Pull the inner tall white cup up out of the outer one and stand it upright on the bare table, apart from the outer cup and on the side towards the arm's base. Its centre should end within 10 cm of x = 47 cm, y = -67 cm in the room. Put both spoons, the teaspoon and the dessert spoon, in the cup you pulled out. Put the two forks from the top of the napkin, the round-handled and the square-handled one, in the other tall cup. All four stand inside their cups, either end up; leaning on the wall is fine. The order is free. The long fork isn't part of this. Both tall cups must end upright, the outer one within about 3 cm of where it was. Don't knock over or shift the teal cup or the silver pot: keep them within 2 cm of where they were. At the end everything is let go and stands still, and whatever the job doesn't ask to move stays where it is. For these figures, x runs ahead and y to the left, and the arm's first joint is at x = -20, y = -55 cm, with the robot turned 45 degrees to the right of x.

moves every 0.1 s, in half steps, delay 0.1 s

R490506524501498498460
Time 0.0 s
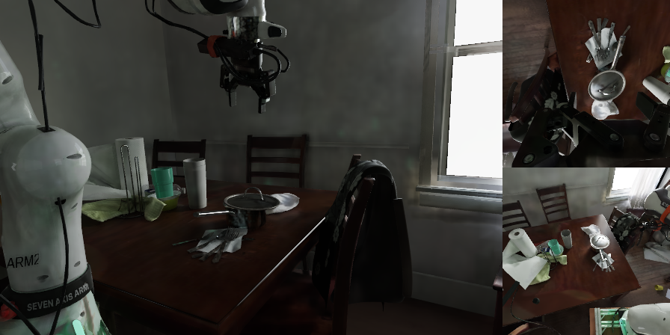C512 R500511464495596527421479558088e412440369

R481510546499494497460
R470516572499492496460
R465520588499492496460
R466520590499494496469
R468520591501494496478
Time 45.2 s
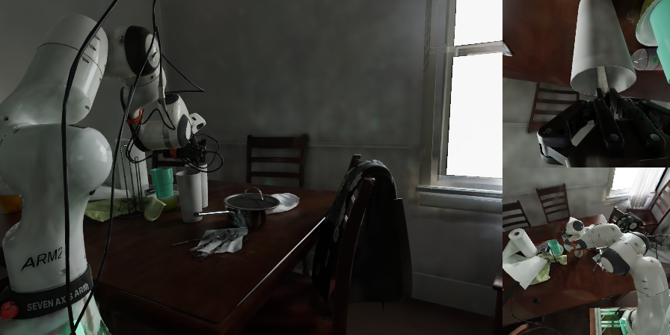C512 R444562589508573568401499513018e427473443

R501500498500500500510
R501500498500500500510
hold
hold
hold
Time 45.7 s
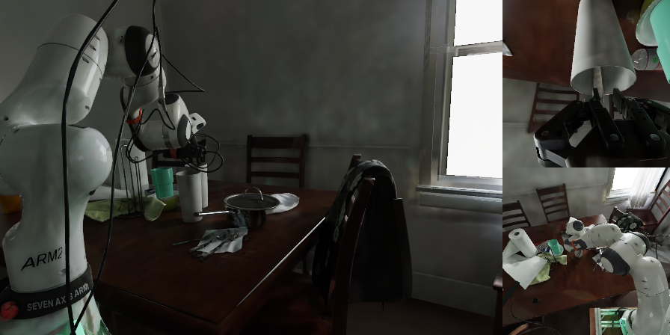C512 R444562589508573568401499513027e427472443

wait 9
R499478491
R497456482
R495436469496498499500
R494422454493496496500
R495436437482490490500
R496454427476484484500
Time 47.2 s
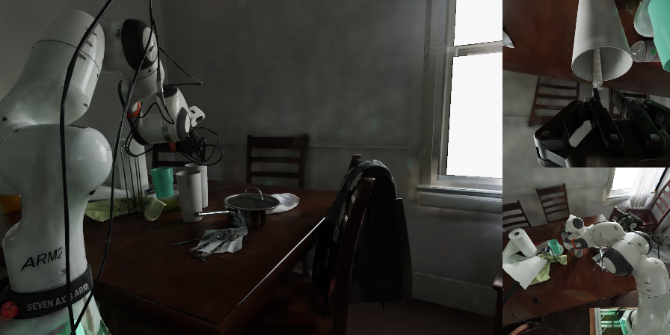C512 R444553588509573568401500513027e427468440

R502472416468478475500
R508484410464474469500
R514492406461472464500
R518494405462470462500
R518498405462470460500
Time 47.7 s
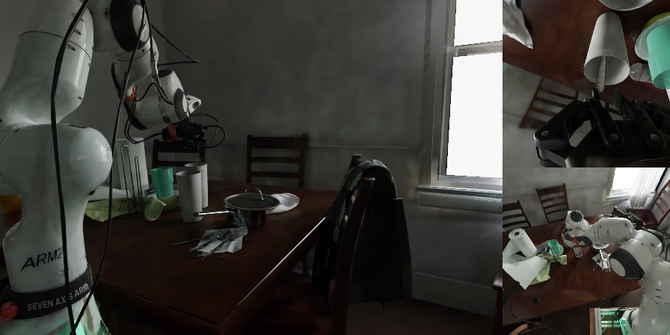C512 R446549576515582555402519498027e425460432

R518502407465468459500
R516504406467468460500
R513506403467466460500
R509502394471466461500
R508496385472466464500
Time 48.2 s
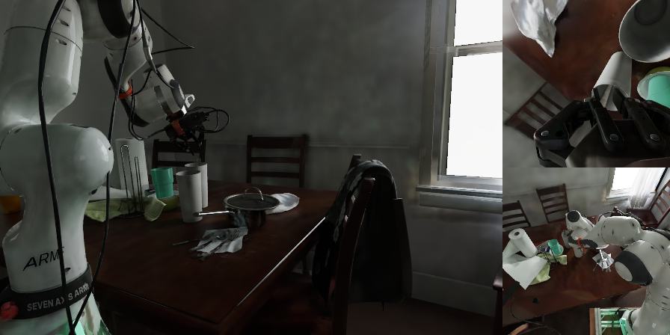C512 R451550564528585544412541476027e423455426

R502494396478474472500
R502492389479476474500
R502490385481476475500
R502492377479474474500
R502498372478472472500
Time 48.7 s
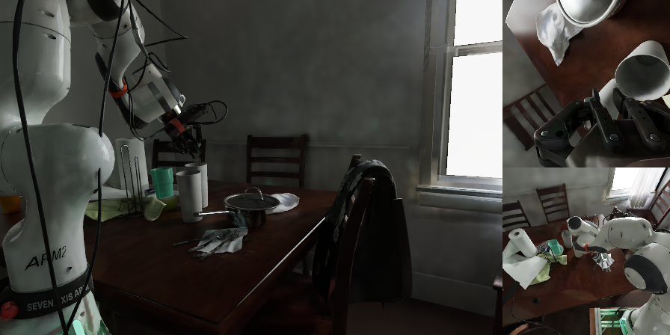C512 R453550548538584540425553459027e421449416

R504504371478472472500
R503506381479474474500
R507520387478472472500
R514530391474468469500
R510524419478476476500
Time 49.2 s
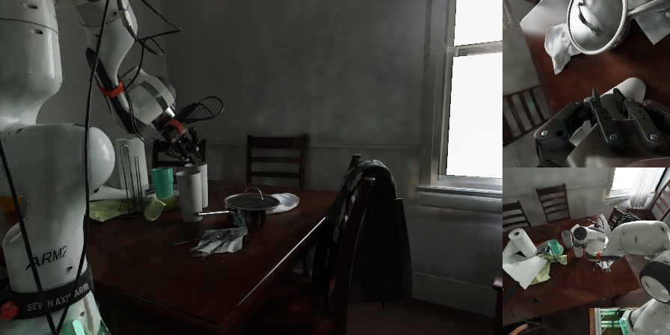C512 R455553530546580538444559442027e421444406

R515530427478476476500
R522534433476472471500
R530542426473466466500
R536548421471464465500
R539546414471464465500
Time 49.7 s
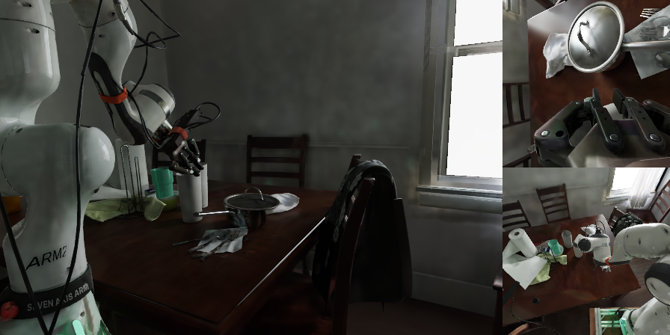C512 R460562519554576536467558426027e421443404

R537540411473464468500
R527522431480474477500
R522514427480474479500
R522508421480472477500
R518504430483476480500
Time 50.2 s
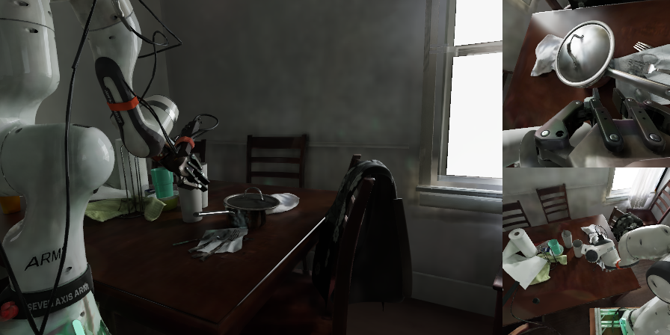C512 R466570507559572537492550414027e422443402

R520504418482474479500
R522502413480472477500
R520500418482474479500
R521502410482474479500
R520502406480470479500
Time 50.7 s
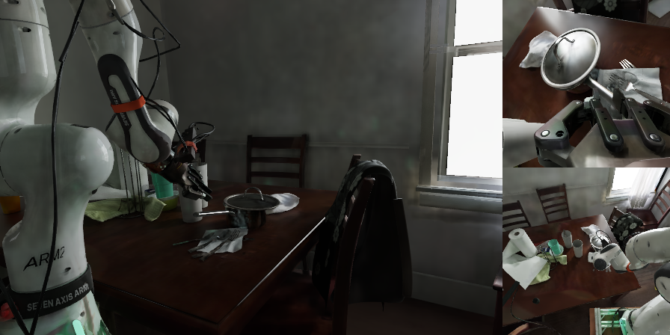C512 R469573494560569539511541409027e423441396

R518502411482472479500
R515510408479470481500
R509518408477466480500
R506516424480470483500
R497530432480466485500
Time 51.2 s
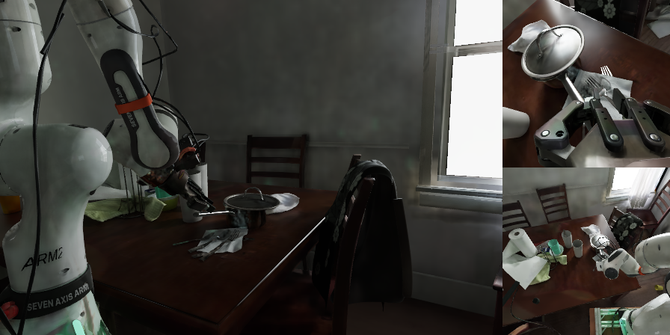C512 R472579478560568542533527410027e423440391

R493540439478462484500
R481554443476458484500
R472566445475460486500
R476556458480470489500
R474552462484474491500
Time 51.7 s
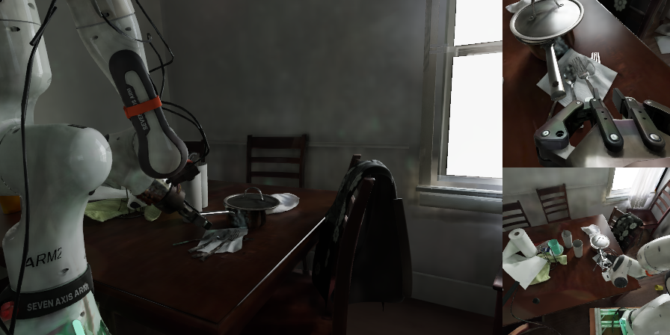C512 R468588467554570546556511418027e424441392

R473544468488476492500
R469540471492478491500
R470534476494480494500
R474526483497486495500
R480522489499488496500
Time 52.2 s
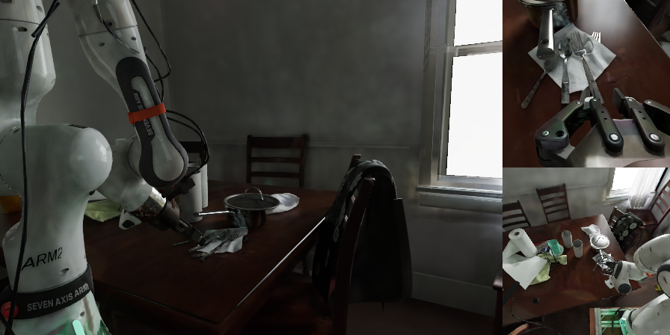C512 R464595461550572548567503426027e425442396

R483520494499490496500
R485520495499490496500
R484518497499492496500
R487518496501492498500
R487518496501492498500
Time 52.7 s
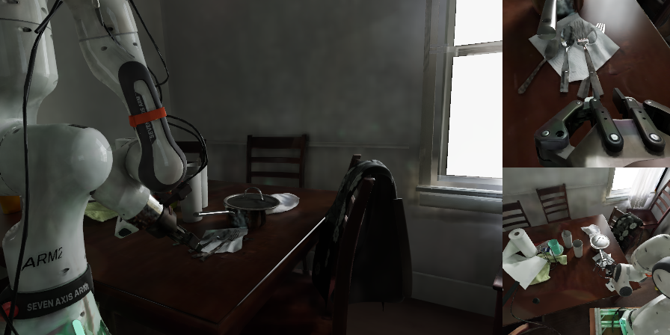C512 R462598460548573549571501430027e425442399

R489518496501492498500
R490512499501494498500
R491508501
R492504504
R494502506
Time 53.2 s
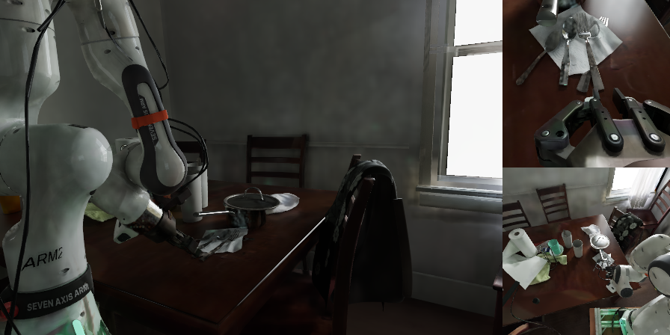C512 R461601458546573550573500432027e425443402

R494500506
R494500506
R495502503
R496502501
hold
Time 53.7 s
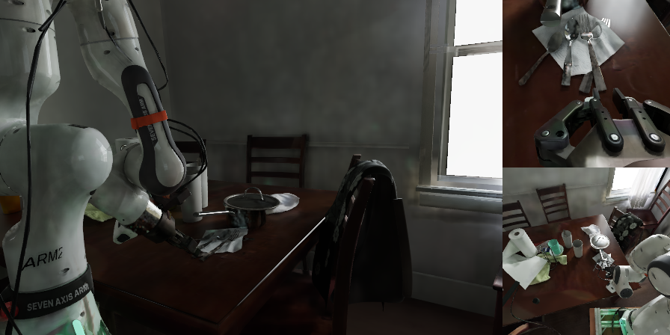C512 R461601459546572551574500432027e425443402

hold
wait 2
R511502504
R524506510501502498500
R529516516
R534524519
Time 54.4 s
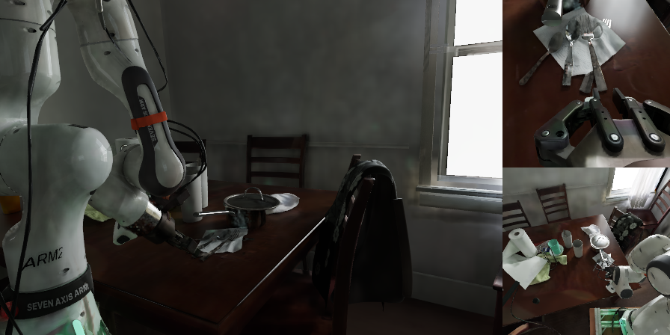C512 R461601460547571552574501433027e425444404

R529524516
R525528514
R522530511
R520530511
R515526511
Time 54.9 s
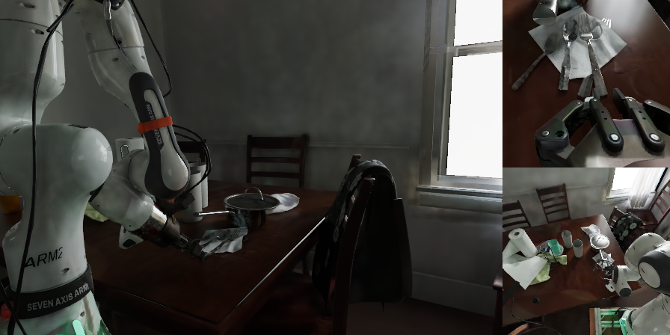C512 R464605462547571552574500432027e426446409

R516520516
R517514520
R520510523
R518508523
R516506516
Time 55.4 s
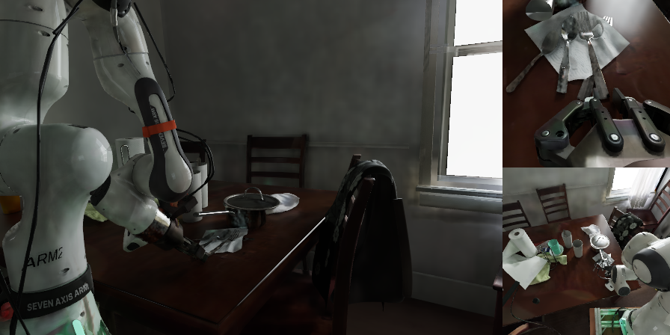C512 R465607464548571552574500432027e427448413

R513506511
R511504506
R511504506
R509504505
R509504505
R508504502
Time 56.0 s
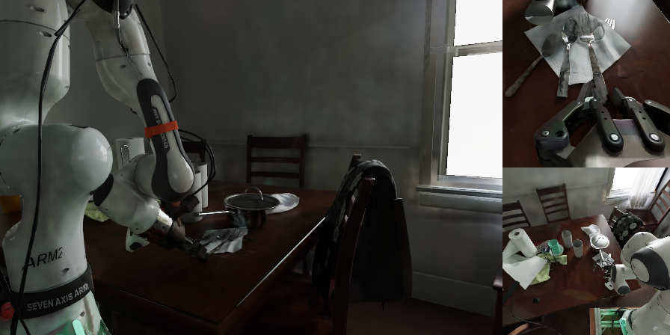C512 R466607465548571552573500432027e427448414

R504504501
hold
hold
hold
hold
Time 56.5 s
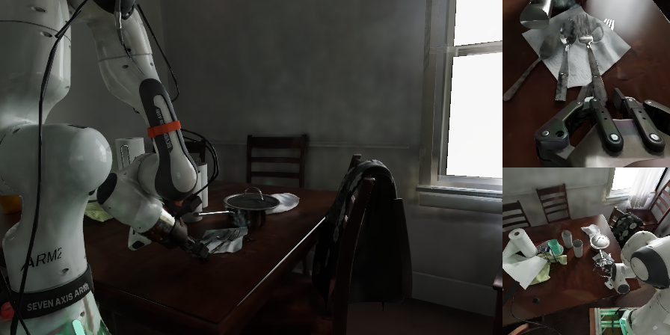C512 R467607466548572551573500432027e428449415

hold
R499502497497500501472
R499502497497500501472
R499502496498500499476
R499502496500500500481
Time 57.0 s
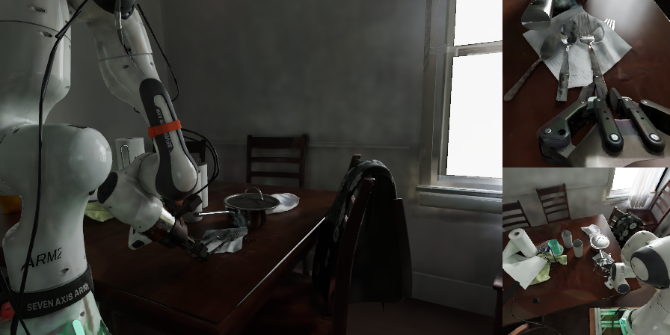C512 R467607466547572551573501432019e428448414

R499502496500500500481
R499502496500500500481
R499502496
R499502496
R499502496
R499502496
R499502496
R499502496
R499502496
R499502496
R499502496
R499502496
R499502496
R499502496
R499488496
R499472496
R499456496
R501438496
R506426496501504498490
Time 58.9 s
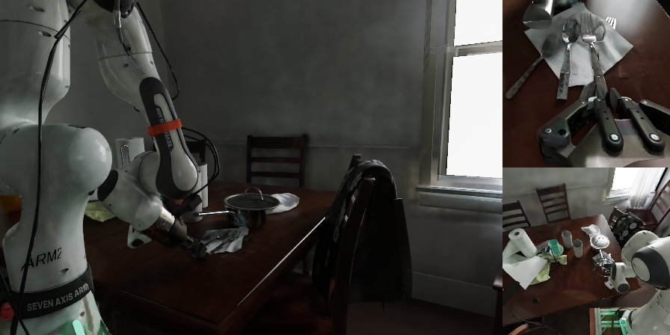C512 R466606465546574550573501432018e427447412

R508418494503508497490
R508428488506516500490
R506440481508524502490
R506454477509530505490
R506462477509534505490
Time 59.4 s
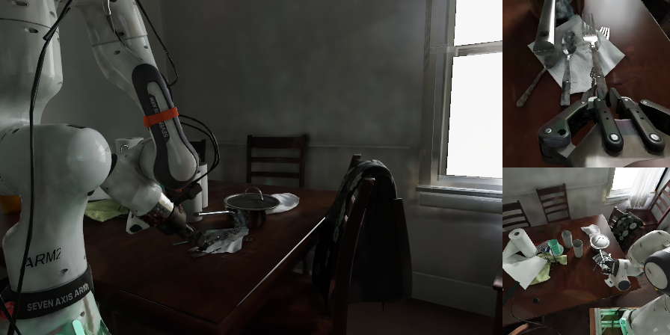C512 R466599465547574547567504426018e426444404

R506466477508536507490
R505468478508538507490
R507466484510540508490
R509464486510542508490
R509456497514544509490
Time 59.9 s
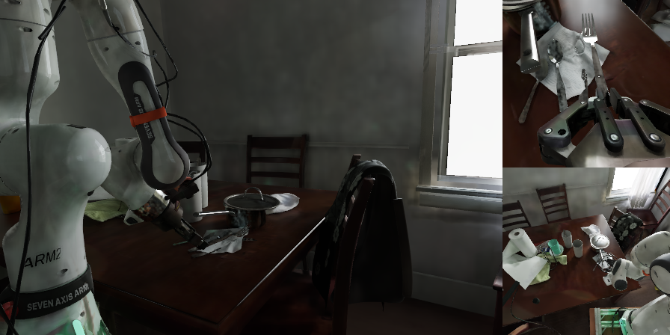C512 R467597462553576539547511413018e426443400

R511448506516548509490
R515432532521548507490
R518420554523548506490
R518402588528546505490
R519390611530544504490
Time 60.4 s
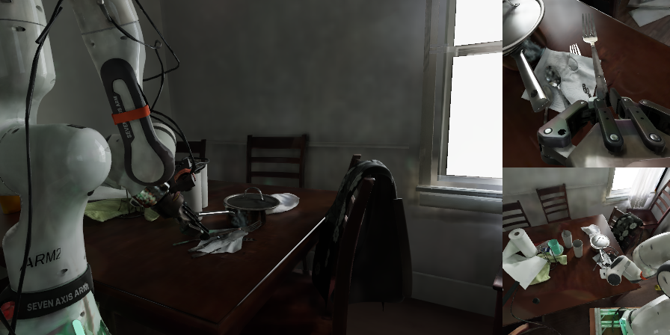C512 R469589468559575530517524405018e424441395

R509390621532542506490
R502394623530542510490
R494410609529540514490
R490424596526536517490
R491442573518530514490
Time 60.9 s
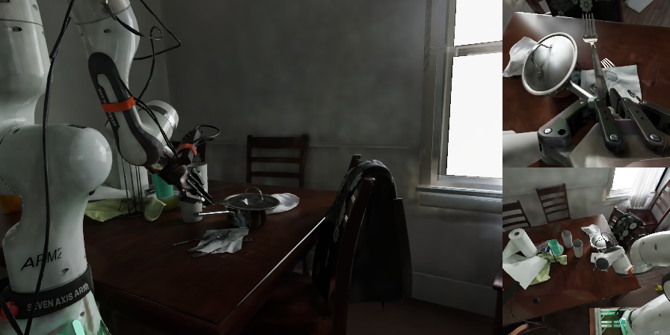C512 R469572490559575530490544411018e422441393

R488450568518528516490
R485452571517528518490
R485458567515524518490
R480450582518528521490
R476442593522530524490
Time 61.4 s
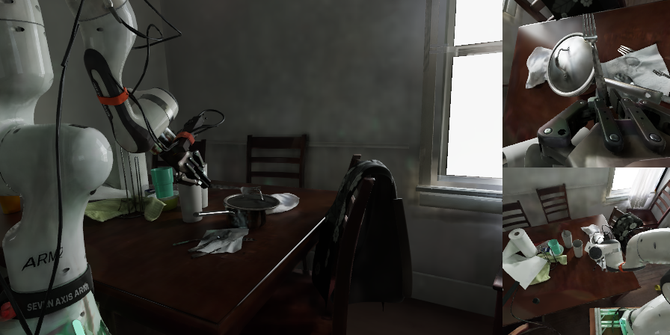C512 R466564503555578530469553421018e421441395

R472432606524534529490
R470428612526534530490
R470426612527534532490
R471428608527532534490
R470430604527532534490
